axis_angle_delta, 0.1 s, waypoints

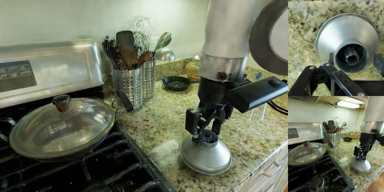R 409 201 86, 0 1 -100, -1 100 1, 69. Camera 196 500 381, 78 -43 -47, -49 -87 -1

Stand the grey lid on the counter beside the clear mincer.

position: -0.3 -0.4 -0.1; rotation: -0.76 -0.63 0.15 0.8; gripper: 6.9
